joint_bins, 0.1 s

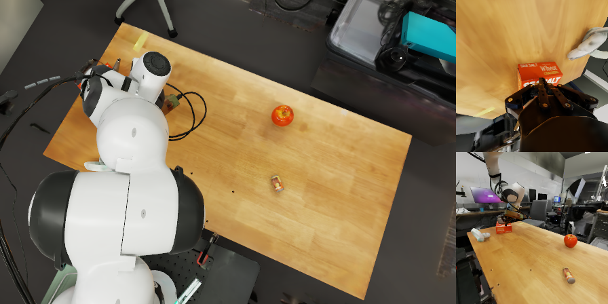R joints -8 36 36 -118 18 148 -63, 497 342 77, -17 44 -88, -91 28 32, 0. Camera 294 -115 990, 21 9 -97, 41 -91 0

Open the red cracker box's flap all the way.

129 130 127 128 128 129 128 0
